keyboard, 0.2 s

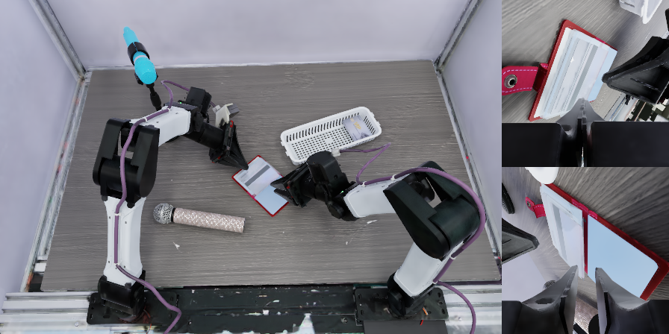R 50 929 464, -52 64 56, 44 77 -47, 16. L -39 914 524, 79 60 -7, 60 -80 -8, 0. Camera 960, -2 87 49, 100 2 0

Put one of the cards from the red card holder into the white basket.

R> a1 f3 w1 L> f1
